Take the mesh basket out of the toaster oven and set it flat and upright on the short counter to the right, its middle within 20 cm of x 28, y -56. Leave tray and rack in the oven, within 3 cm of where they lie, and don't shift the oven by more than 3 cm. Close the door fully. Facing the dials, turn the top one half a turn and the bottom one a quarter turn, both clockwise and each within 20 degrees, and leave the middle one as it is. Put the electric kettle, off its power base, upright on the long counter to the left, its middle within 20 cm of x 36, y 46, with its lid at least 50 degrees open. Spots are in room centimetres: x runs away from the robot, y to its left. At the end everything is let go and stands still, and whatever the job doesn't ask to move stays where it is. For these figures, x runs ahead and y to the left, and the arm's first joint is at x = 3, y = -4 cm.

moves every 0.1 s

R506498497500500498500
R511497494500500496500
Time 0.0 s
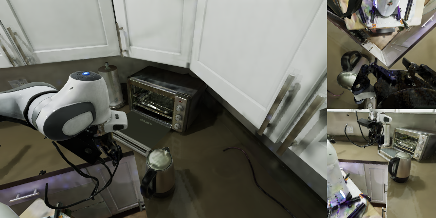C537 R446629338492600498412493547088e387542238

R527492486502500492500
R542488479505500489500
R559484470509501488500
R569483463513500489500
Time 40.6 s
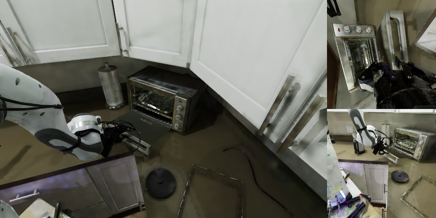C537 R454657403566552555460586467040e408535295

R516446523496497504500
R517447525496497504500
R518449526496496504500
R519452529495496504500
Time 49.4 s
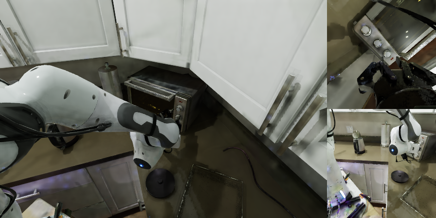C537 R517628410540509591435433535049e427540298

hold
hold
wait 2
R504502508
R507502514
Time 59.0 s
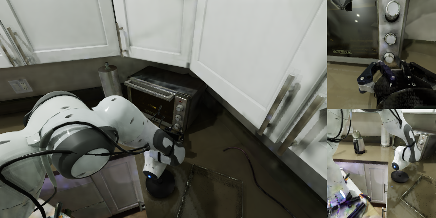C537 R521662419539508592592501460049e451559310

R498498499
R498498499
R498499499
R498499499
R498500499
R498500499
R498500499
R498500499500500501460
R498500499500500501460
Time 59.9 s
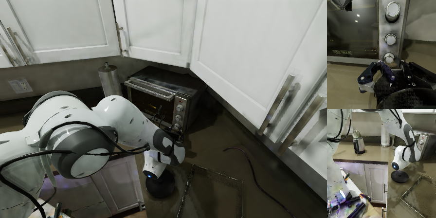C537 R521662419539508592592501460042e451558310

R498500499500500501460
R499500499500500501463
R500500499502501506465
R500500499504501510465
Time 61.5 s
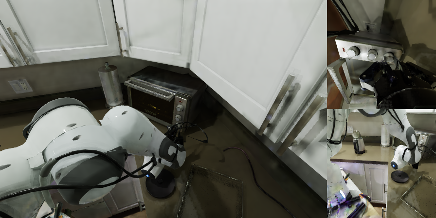C537 R520661418541508591508599487033e458560301

R502503500506499514490
R502503500504498508490
R502504501502498504490
R502504501502498503490
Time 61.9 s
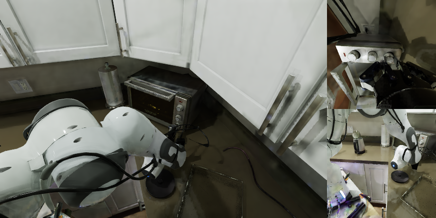C537 R520661418541508591500600491033e459560300

R502504501501498502490
R502504501
R502504501
R503504501
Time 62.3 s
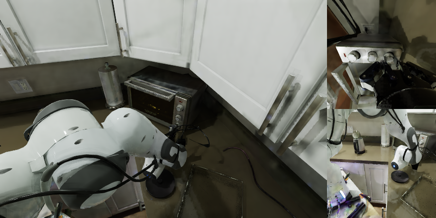C537 R520661418540508592499600492033e459560300

R503504501
R503504501
R503504501
R503504501
R503504501
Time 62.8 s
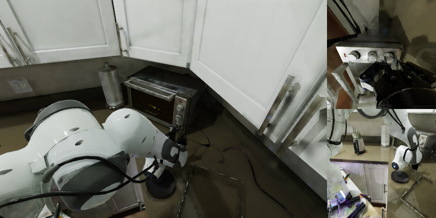C537 R520661418539508592499600492033e460560299

R503504501500501501516
R503504501500501501517
R500503494500501501516
R497500488501501500511
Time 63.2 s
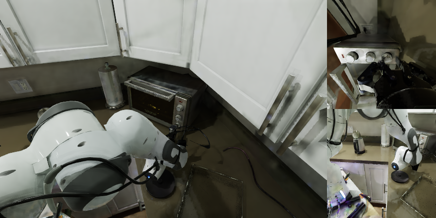C537 R520663418539509592498600491048e460561299

R488491471501500499540
R479486455501500499539
R474478446500500499539
R471467445501500498532
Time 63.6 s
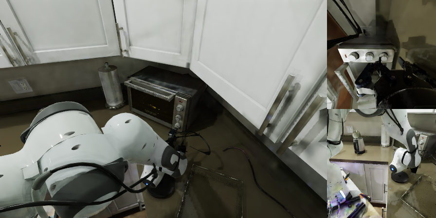C537 R519664408540510591497599490069e459558295

R472461458502499498524
R474460470502498497515
R478467481502498497507
R482473489502499498500
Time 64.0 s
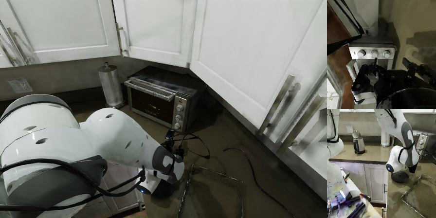C537 R516659401540511591497599489088e453551292

R485479493503499498500
R488482494503499498500
R490483494503499498500
R491483495503500498500
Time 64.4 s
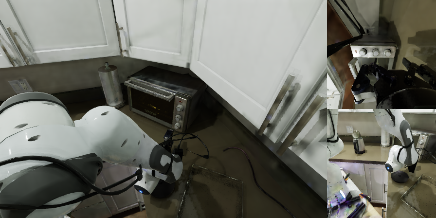C537 R514658400540510591497599490088e451550291

R492484495502500498500
R494487496
R497491497
R500496499
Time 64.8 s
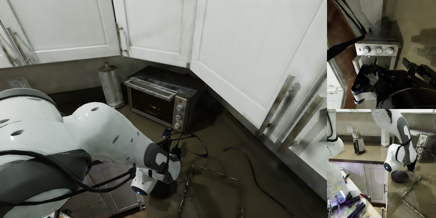C537 R512654399539508592499600492088e448547291

R501500500
R502502501
R503503501
R503503501
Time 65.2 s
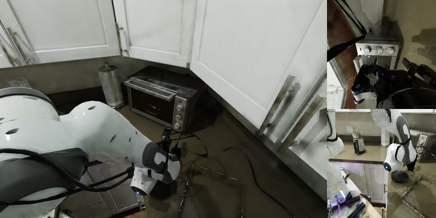C537 R512653399539508592499600492088e447547291

R503503502
R502503502
R502503502
R501503502
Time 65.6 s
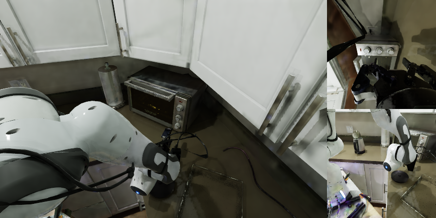C537 R512654398540508591499600492088e447547291

R501502502
R501502502
R502501502
R502500502
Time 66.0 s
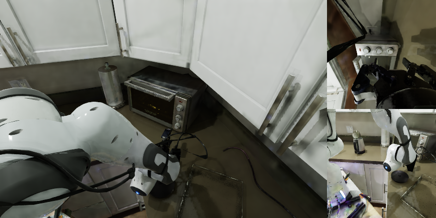C537 R512654398540508591498600492088e448547291

R502500502
R502500502
hold
hold
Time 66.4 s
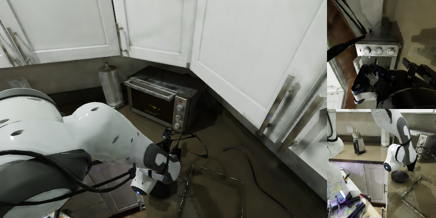C537 R512654399540508591499600492088e448547291

hold
hold
hold
hold
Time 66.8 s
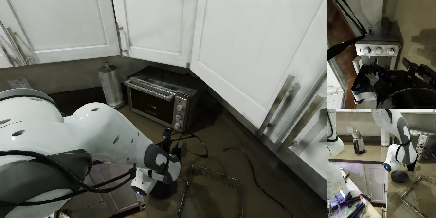C537 R512654399540508591499600492088e448548291

hold
hold
hold
hold
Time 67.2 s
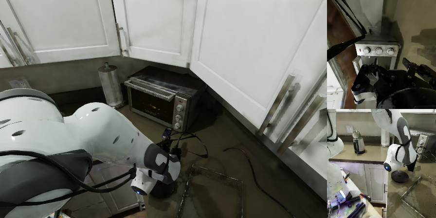C537 R512654399540508591499600492088e448548291

hold
hold
hold
hold
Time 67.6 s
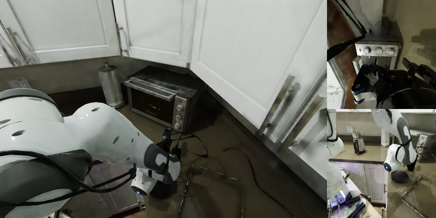C537 R512654399540508591499600492088e448548291

hold
hold
hold
hold
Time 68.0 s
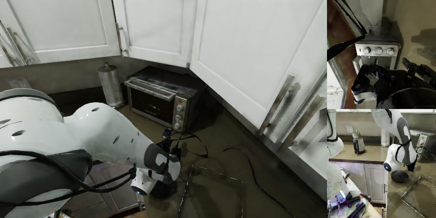C537 R512654399540508591499600492088e448548291

done
